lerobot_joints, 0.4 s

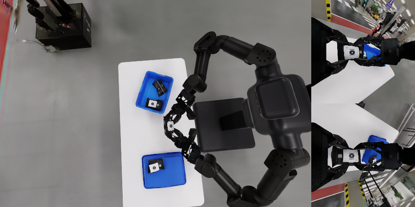R joints -56 -49 78 -123 -9 42 19, 461 -2 213, 47 56 -69, 82 2 57, 66. L joints -29 50 -48 -119 -8 24 -36, 461 42 211, 45 -64 -62, -82 -1 -58, 65. Camera 559 103 1282, -2 -23 -97, -100 8 0
{"right_j1.pos": -55.6, "right_j2.pos": -48.7, "right_j3.pos": 77.5, "right_j4.pos": -123.0, "right_j5.pos": -8.6, "right_j6.pos": 41.8, "right_j7.pos": 19.1, "right_grip.pos": 63, "left_j1.pos": -28.5, "left_j2.pos": 49.6, "left_j3.pos": -48.3, "left_j4.pos": -118.7, "left_j5.pos": -7.6, "left_j6.pos": 24.5, "left_j7.pos": -36.1, "left_grip.pos": 63}

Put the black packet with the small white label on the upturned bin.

{"right_j1.pos": -55.5, "right_j2.pos": -48.6, "right_j3.pos": 77.5, "right_j4.pos": -122.8, "right_j5.pos": -8.7, "right_j6.pos": 41.4, "right_j7.pos": 19.0, "right_grip.pos": 47, "left_j1.pos": -28.7, "left_j2.pos": 49.5, "left_j3.pos": -48.2, "left_j4.pos": -118.3, "left_j5.pos": -7.3, "left_j6.pos": 24.3, "left_j7.pos": -36.6, "left_grip.pos": 24}
